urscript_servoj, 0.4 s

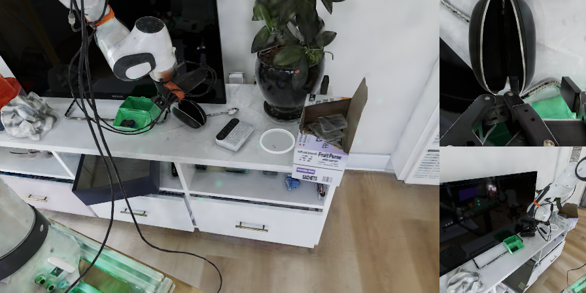R joints 3 39 6 -120 44 173 -103, 602 76 107, 23 18 -96, -91 40 -14, 51. Camera -35 -472 701, 60 36 -71, 41 -90 -11
servoj([0.0533, 0.6758, 0.1111, -2.0929, 0.7669, 3.0244, -1.7938])
rq_move(106)

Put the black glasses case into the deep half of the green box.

servoj([0.0326, 0.6862, 0.1371, -2.0824, 0.7723, 3.0554, -1.8203])
rq_move(107)
